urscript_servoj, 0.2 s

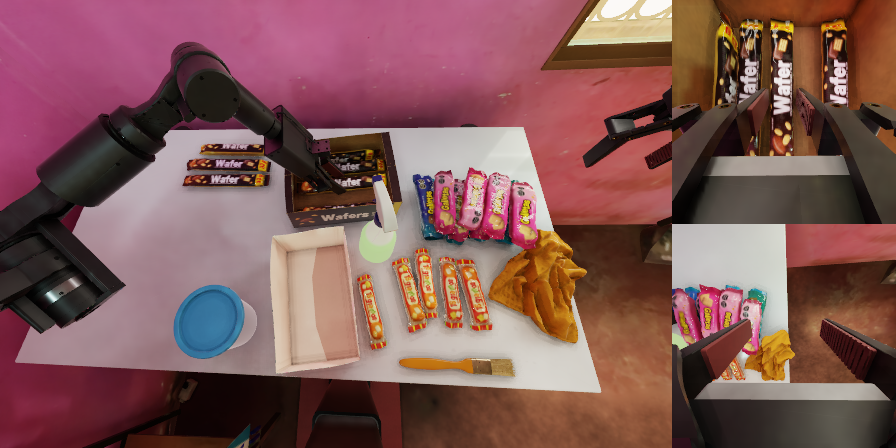R joints -69 60 127 -112 43 143 17, 451 -443 184, 3 -1 -100, -5 -100 1, 85. L joints 36 93 -65 -66 -45 78 29, 511 24 29, 7 -47 -88, -99 -12 -1, 36. Camera 168 -13 582, 39 6 -92, 3 -100 -5
servoj([-1.1968, 1.0499, 2.2114, -1.9466, 0.7578, 2.4935, 0.2881]) # right
rq_move(1) # right
servoj([0.6288, 1.6188, -1.1379, -1.1447, -0.7794, 1.3545, 0.5125]) # left
rq_move(148) # left

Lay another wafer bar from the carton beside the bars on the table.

servoj([-1.2003, 1.0566, 2.2099, -1.9555, 0.7572, 2.4939, 0.2928]) # right
servoj([0.6244, 1.6216, -1.1341, -1.1288, -0.7804, 1.3510, 0.5249]) # left
rq_move(150) # left
